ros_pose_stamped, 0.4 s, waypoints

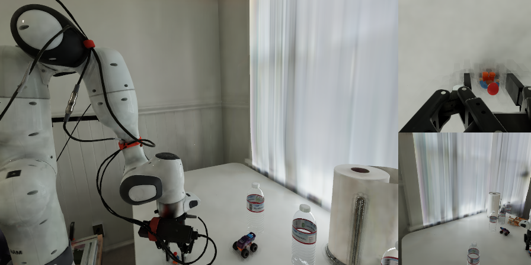R 331 -21 16, 0 0 -100, -81 59 0, 48. Camera 220 -557 523, 37 91 -19, 92 -38 -6
pose: {position: {x: 0.3315, y: -0.0213, z: 0.0157}, orientation: {x: 0.455, y: -0.890, z: 0.001, w: 0.002}}
gripper: {position: 0.0485}

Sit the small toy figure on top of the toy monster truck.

pose: {position: {x: 0.3313, y: -0.0231, z: 0.0157}, orientation: {x: 0.454, y: -0.891, z: 0.001, w: 0.002}}
gripper: {position: 0.0481}
